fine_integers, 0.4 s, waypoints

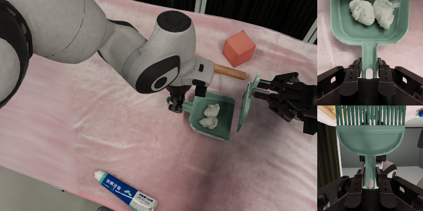R 532 -107 213, -7 100 -1, -100 -7 1, 19. L 509 81 60, 1 -10 -100, -99 -11 0, 28. Camera 87 -14 840, 44 17 -88, 36 -93 0
53245,-10733,21324,-12691,11933,12650,1892,50863,8106,6039,22877,-20528,1085,2775

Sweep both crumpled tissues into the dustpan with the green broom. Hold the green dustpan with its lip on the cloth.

53801,-10738,20574,-12946,11525,12926,5,50620,8265,4073,22874,-20458,1178,0
